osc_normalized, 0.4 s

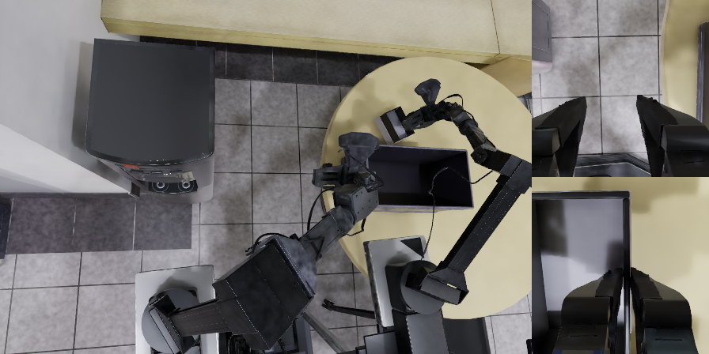R 502 -507 98, 25 9 -96, 35 -94 0, 4. L 304 -116 290, 45 -5 -89, -8 -100 2, 36. Camera 164 201 1048, 17 -19 -97, -9 -98 17

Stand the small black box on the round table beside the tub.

[0.000, -0.003, -0.188, 0.000, 0.000, 0.000, 1.00, 0.000, 0.000, 0.000, 0.000, 0.000, 0.000, 0.09]
